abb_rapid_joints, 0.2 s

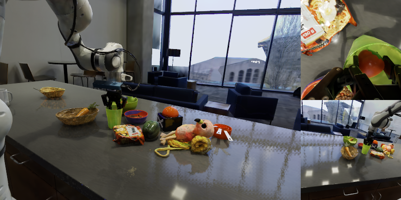R joints -5 13 11 -120 -2 133 -3, 573 60 83, 0 1 -100, -17 99 1, 44. Camera -123 -466 387, 88 41 -26, 43 -90 4
MoveAbsJ [-4.5,12.8,10.6,-120.0,-2.3,133.3,-2.7], vmax, fine, tool0;
g_MoveTo 44.4;

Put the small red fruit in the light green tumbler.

MoveAbsJ [-4.1,13.0,10.4,-119.9,-2.8,133.3,-1.9], vmax, fine, tool0;
g_MoveTo 9.7;
